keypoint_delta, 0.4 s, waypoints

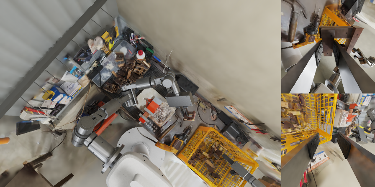R 520 1178 -212, -38 77 52, -65 -62 44, 40. L 306 1272 51, 40 55 -73, 80 -60 -1, 21. Camera 1533, 0 99 15, 100 0 0

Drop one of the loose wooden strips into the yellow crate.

R499500500499498501505504498 L624478343478525506523506519
